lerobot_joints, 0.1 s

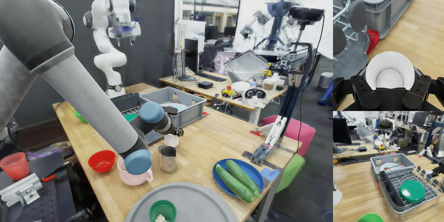R joints -203 -47 111 -183 -58 -44, 702 -11 71, 59 33 -74, 49 -87 1, 70. Camera 260 -535 532, 56 70 -44, 77 -64 -4
{"j1.pos": -203.1, "j2.pos": -46.8, "j3.pos": 111.1, "j4.pos": -183.3, "j5.pos": -57.9, "j6.pos": -44.4, "grip.pos": 82}

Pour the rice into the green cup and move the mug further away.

{"j1.pos": -202.9, "j2.pos": -46.5, "j3.pos": 111.1, "j4.pos": -183.3, "j5.pos": -57.8, "j6.pos": -44.2, "grip.pos": 47}
